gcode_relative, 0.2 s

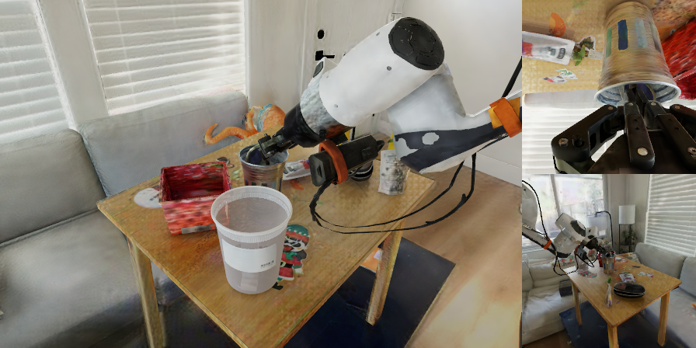R 649 103 129, 70 -18 -69, 27 96 2, 8. Camera 328 590 435, 49 -70 -52, -82 -57 0

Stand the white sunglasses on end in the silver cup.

G91 G1 X0.3 Y-0.1 Z-1.2 A0.0 B0.2 C0.0 S0.0
